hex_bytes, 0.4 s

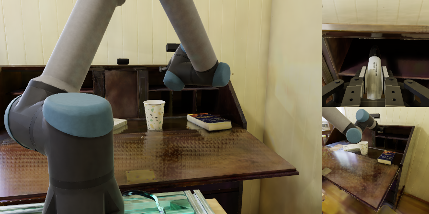R 39 75 1191, -24 42 87, 96 1 27, 19. Camera 280, 0 18 98, 100 0 0

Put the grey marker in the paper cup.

8587E74D4807605803FFF
